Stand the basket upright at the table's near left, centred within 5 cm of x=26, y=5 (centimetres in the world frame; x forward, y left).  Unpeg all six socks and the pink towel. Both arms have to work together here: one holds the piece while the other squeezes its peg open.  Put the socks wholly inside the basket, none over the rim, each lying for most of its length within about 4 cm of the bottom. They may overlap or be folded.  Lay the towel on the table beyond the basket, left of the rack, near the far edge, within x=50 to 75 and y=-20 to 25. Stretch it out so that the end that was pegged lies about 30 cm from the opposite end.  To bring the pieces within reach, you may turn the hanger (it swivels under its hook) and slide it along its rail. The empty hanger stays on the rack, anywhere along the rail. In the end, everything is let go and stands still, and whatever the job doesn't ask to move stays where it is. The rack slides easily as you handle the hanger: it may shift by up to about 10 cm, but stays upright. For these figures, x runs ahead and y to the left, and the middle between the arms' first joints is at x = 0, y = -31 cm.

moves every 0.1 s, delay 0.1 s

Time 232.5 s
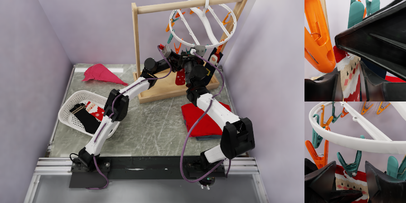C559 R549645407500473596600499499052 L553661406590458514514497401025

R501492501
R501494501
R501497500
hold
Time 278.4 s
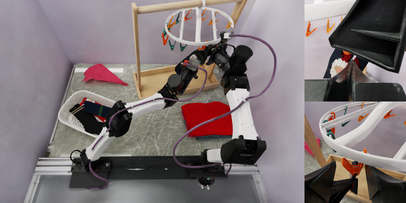C559 R558632395446496584584502554052 L561645394551458575583501444000

hold
hold
hold
hold
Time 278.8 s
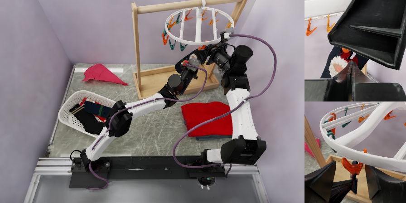C559 R558631395446496584584501554052 L561646394551458575583501444000

hold
hold
R500501500502498502500 L497500496
R500501500505495504500 L495500492
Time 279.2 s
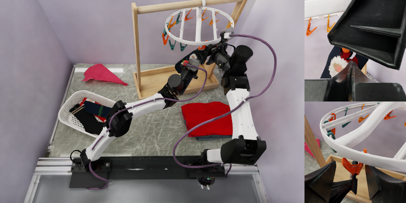C559 R558631395446496584584501554052 L561646394551458575583501444000

R500502500510490508500 L489501483
R501506500513486510500 L482493474501498499500
R502506499512487510500 L478477463504492495529
R500503498510488509500 L476458454507487491529
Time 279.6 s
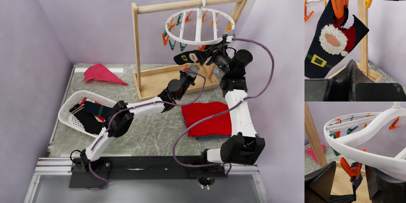C559 R557631395441486579580501560052 L561659393554466577583505444000

R498502496505491506500 L477452453510479489540
R500504496501495504500 L477462456509473490540
R502509498497498502500 L477471470507474491540
R504515500495500502500 L478481482504477493534
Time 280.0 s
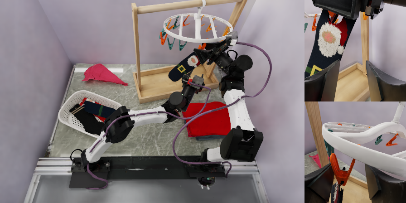C559 R556627394434472570573497568052 L559653377541459581590505457058

R505518502493500502500 L481487495502483495516
R505519503492501502500 L483488501501488496509
R505517503492501502500 L486485502501493496500
R503513502494501501500 L490483501501496496500
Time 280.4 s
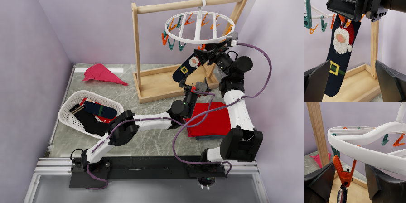C559 R557629394434472570573498568052 L557653374529456585595504470083

R501509501496500501500 L493484500501497497500
R501505500 L495485500501498497500
L496487499501499497500
L497492500
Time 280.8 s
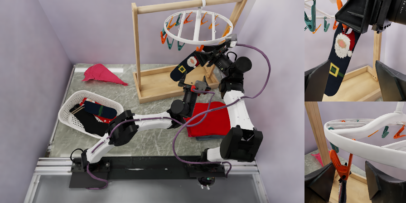C559 R557632395434474571573501568052 L555651374526456586596503473083

L499496500
R499498499 L499497499
R499498499 L499497499
R499498499 L499497499
R499498499 L499497500
R499498499 L499497500
R499498499 L499497499
R499498499 L499497499
R500498499 L499497499
R500498499 L499497499
L499498499
R498498499500502499500 L495498501501505500500
R497497499500504499500 L491499502502511499500
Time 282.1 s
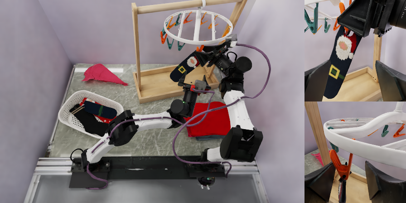C559 R557632395434475571573502568052 L555650374525455586596501473083

R496496498499507498500 L482501506504523498500
R495495499499510498500 L475501510505534496500
R495496501498511498500 L473501513506543494500
R498497504499510498500 L478499511506549492500
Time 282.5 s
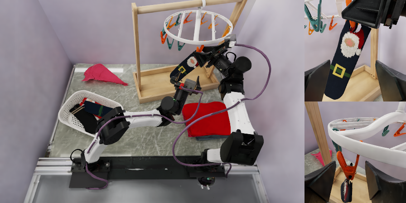C559 R555631393436476573575503566052 L547652377539455580591504458083

R503498507499509498500 L491499508505554491500
R505498507500507498500 L502505505504557493500
R504496506501505498500 L510509506503558495500
R502493504503504498500 L514514508502558497500
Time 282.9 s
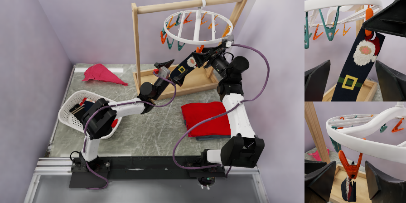C559 R555633393440480578579504562052 L537648386563446556567500426083

R501491503503503499500 L519518512500556498500
R501491502503502499500 L517521512499553500500
R501492502503502499500 L513520504498544501500
R501496501 L509519498498534502500
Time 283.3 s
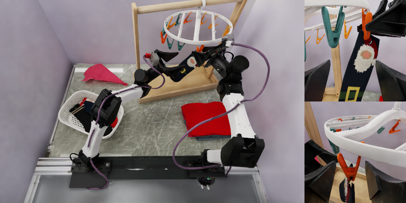C559 R555631394442479579580502560052 L540648395578440521527502404083

L507518493496523503500
R499502501 L505516493496514503500
R499502501 L503516497496508502500
R499502501 L502517502496504502500
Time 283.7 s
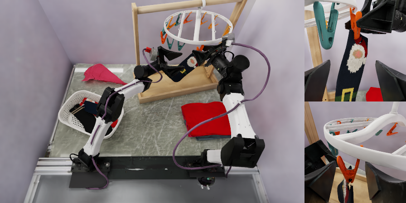C559 R556630394443478579581501559052 L541648393581441503505502400083

L502516505496502501500
L502517507496501501500
L502516508497500501500
L502514507
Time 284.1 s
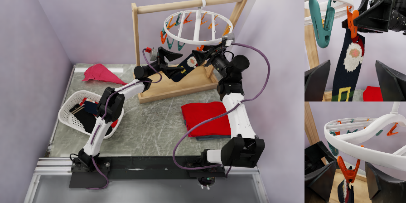C559 R555630394443478579581501559052 L541649391581442501502502400083

L500507505
L498499502
L498495501
L499495500
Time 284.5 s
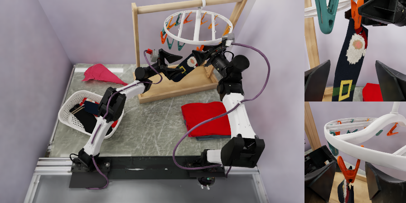C559 R555630394443478579581501559052 L542654393582443502502499400083

L499496499
L500497499
L500498499
L500497499
L500498499
L500498500
L500498500
L504497500
L508497500
L518496500
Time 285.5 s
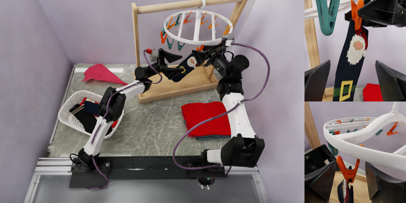C559 R555630394443478579581501559052 L542653393582443502502499400083

L527499502
L536505504
L544514505495500502500
L544517506494500503500
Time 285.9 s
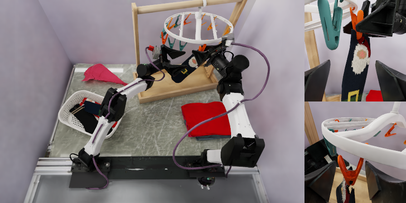C559 R555630394443478579581501559052 L546646393580440499502504400083

L541517508494499503500
L532516509494498504500
L525514508495498504500
L519515505495499504500
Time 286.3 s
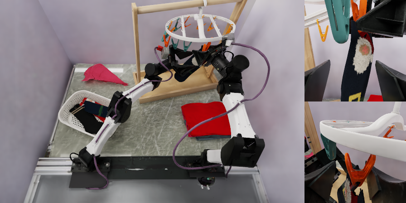C559 R556630394443478579581501559052 L555647394580440499501503400083

L515514503496499503500
L513515501496499503460
L512515500497500502460
L511515499497500502460
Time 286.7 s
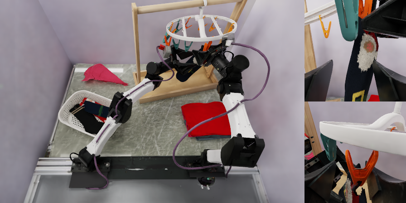C559 R556630394443478579581501559052 L556647395581441501503501400059

L511515498498500502460
L511514498498501502460
L510513498498501502475
R498501498 L509513499498501503494
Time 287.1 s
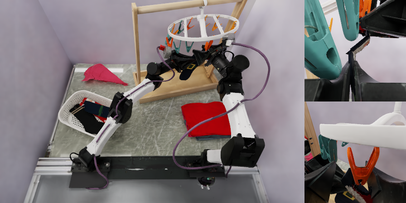C559 R556630395444478580582501558053 L557648395580440503504501400007

R498501498 L507509498499502503494
R498501498 L505506496500502503494
R497501498 L504505496
R497501498 L504504497
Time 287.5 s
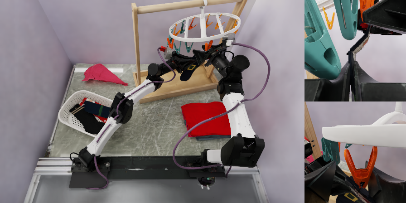C559 R556630395444478580582501557053 L558649396580440504504500400007

R497501498 L504504497
R498501498 L504504497
R498501498 L504504497
R498501498 L503504497
R497500498 L503503497
R497500498 L502502497
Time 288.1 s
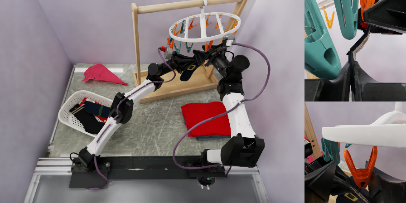C559 R557630395444478580582501557053 L558650396581441504504499400007

R497500498 L502502497
R497500498 L502501497
R497500498 L501500497
R497500498 L501500498
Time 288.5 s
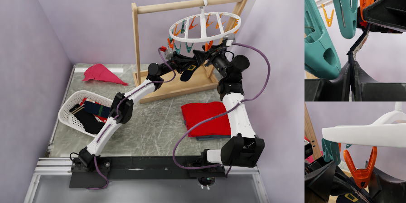C559 R557630395444478580582501557053 L558650396581442503504499400007

R497500498 L501500498
R497500498
R497500498 L501499498
R497500498
R497500498
R497500498
R498500498
R498500499
R498500499
R498501499
R498501499
R500499499
R503496498500500501500
R508491497502503502500
R514486495503505502500
R519482495504507503500
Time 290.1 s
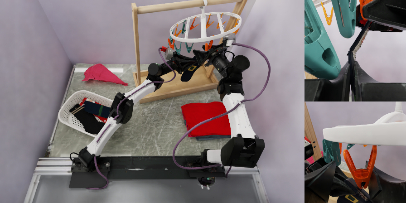C559 R557630394444478580582501557054 L559650395582442503503500400007

R523479495505509504500
R522479495505509504500 L497500505
R521479495505508504500 L494501508
R520479496505508504500 L493500509
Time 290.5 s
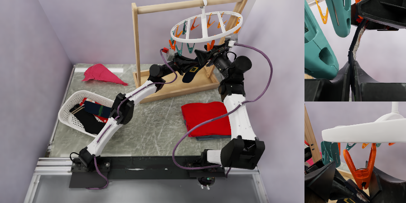C559 R558629393446477581583501556054 L560650392581442501501500400007

R520479497505508504500 L494501510
R520479497505508504500 L494501509
R520479497505508503500 L494501509
R519479497505508503500 L494500509
R519479497505508503500 L495500508
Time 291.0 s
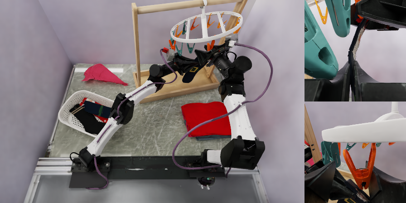C559 R558629393446477581583502556054 L560650392581442501501500400007

R518480497505508503500 L497500506
R515482499505507502500 L496499505
R510485501505506501500 L496497505
R507489503504504501500 L496497504
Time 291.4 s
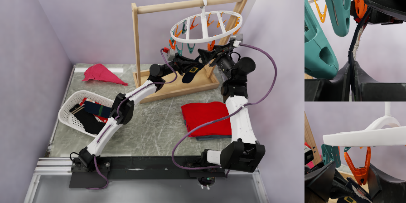C559 R561626392449475582584503554053 L561651393582443501501499400007

R505492504503504500500 L497496502
R505493504503503500500 L498496500
R503496504 L498496499
R502500504 L498495499
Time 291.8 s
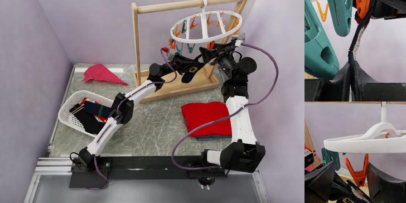C559 R562623391451472582586501551053 L560652394583444502501498400007

R502504504 L498495499
R501506504 L498495499
R501507504 L498496499
R501507504 L498496499
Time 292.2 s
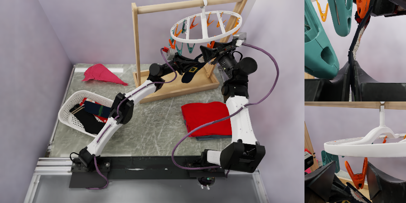C559 R563622391452470582586500551053 L560652394583444502501498400007

R501507504 L498496498
R501507504 L498496499
R501507504 L498496499
R501506503 L499497499
R500505502 L499498500
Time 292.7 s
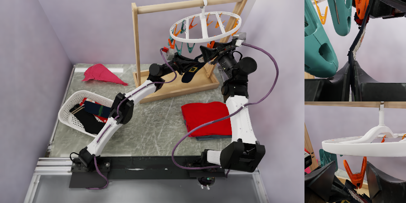C559 R563622392452470582586501551053 L560651394582443501501499400007

R500504501
R500504501
R500503501
R500503501
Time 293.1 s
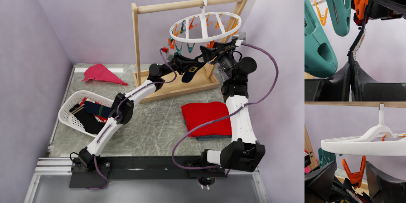C559 R563623392452471582586500551053 L560651393582443501501500400007

R500503501
R500502500
hold
hold
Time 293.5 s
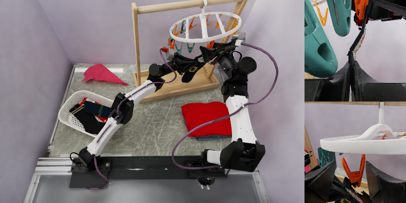C559 R563623392452471583586501551053 L560651393582443501501500400007

hold
hold
R500500500500500500460
R500500500500500500460
R500500500500500500460
